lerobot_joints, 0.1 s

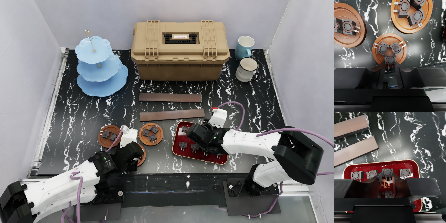R joints 56 82 35 -24 48 67, 231 -155 35, 73 -25 -63, -34 -94 -3, 31. L joints -57 46 22 -39 -23 -40, 126 184 35, 57 -14 -81, -21 -98 2, 30. Camera -164 50 946, 49 -3 -87, -5 -100 0
{"right_j1.pos": 56.0, "right_j2.pos": 82.4, "right_j3.pos": 35.5, "right_j4.pos": -24.3, "right_j5.pos": 47.6, "right_j6.pos": 67.0, "right_grip.pos": 34, "left_j1.pos": -57.4, "left_j2.pos": 45.6, "left_j3.pos": 21.5, "left_j4.pos": -38.9, "left_j5.pos": -23.3, "left_j6.pos": -39.9, "left_grip.pos": 33}

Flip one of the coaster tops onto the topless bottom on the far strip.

{"right_j1.pos": 56.4, "right_j2.pos": 78.9, "right_j3.pos": 37.6, "right_j4.pos": -29.2, "right_j5.pos": 49.3, "right_j6.pos": 65.2, "right_grip.pos": 23, "left_j1.pos": -57.7, "left_j2.pos": 40.5, "left_j3.pos": 23.2, "left_j4.pos": -41.0, "left_j5.pos": -25.3, "left_j6.pos": -37.7, "left_grip.pos": 21}
